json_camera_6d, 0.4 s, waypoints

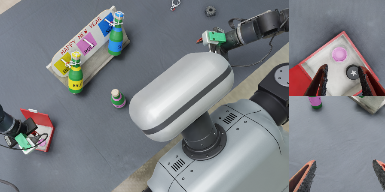R 200 -152 930, -71 22 67, -7 -97 24, 68. L -405 157 991, 22 47 86, -77 63 -15, 37. Camera 1064, 0 -24 -97
{"right": {"position": [0.200, -0.152, 0.930], "rotation": [-0.702, -0.125, -0.701, -0.072, -0.967, 0.245], "gripper": 0.068}, "left": {"position": [-0.405, 0.157, 0.991], "rotation": [0.607, 0.622, -0.495, -0.765, 0.626, -0.150], "gripper": 0.037}}

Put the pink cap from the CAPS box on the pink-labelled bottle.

{"right": {"position": [0.200, -0.152, 0.930], "rotation": [-0.702, -0.127, -0.701, -0.071, -0.967, 0.246], "gripper": 0.068}, "left": {"position": [-0.394, 0.174, 1.038], "rotation": [0.598, 0.624, -0.503, -0.772, 0.618, -0.151], "gripper": 0.037}}
